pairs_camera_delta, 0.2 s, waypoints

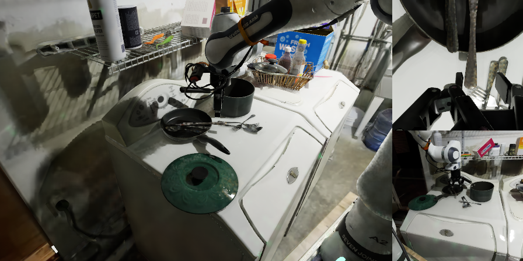R 86 -75 881, 0 81 58, 17 -58 80, 42. Camera 541, 1 -81 -58

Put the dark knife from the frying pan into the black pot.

position x=+0 y=+3 z=-4 rotation rx=-0.1 ry=+0.6 rz=+1.0
